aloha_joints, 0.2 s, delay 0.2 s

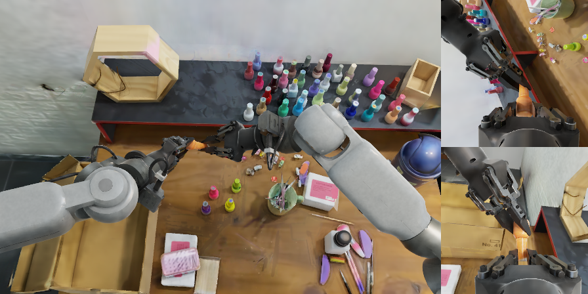R joints -12 46 -20 100 25 -32 -54, 497 42 291, 14 78 -60, 98 -4 18, 16. L joints 153 30 -108 -127 13 33 32, 495 71 309, 66 -42 -62, -46 42 -78, 28. Camera 109 -12 1076, 44 1 -90, 2 -100 0
[2.678, 0.531, -1.890, -2.222, 0.231, 0.578, 0.550, 0.31, -0.216, 0.808, -0.353, 1.743, 0.445, -0.552, -0.946, 0.18]

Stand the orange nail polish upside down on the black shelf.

[2.678, 0.525, -1.888, -2.220, 0.231, 0.571, 0.547, 0.00, -0.222, 0.807, -0.351, 1.745, 0.451, -0.547, -0.941, 0.35]
